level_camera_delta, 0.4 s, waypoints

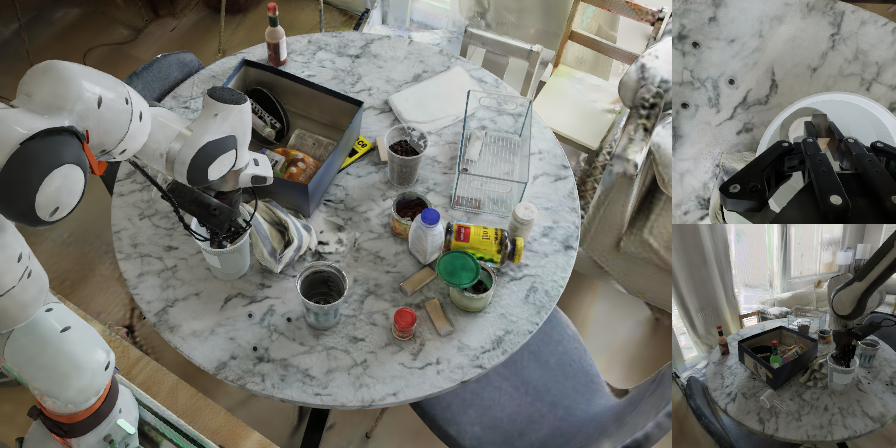R -229 1165 778, -15 96 -22, -84 -1 54, 14. Camera 1266, 0 82 58, 100 0 0

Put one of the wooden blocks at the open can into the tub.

R501499502499500500513
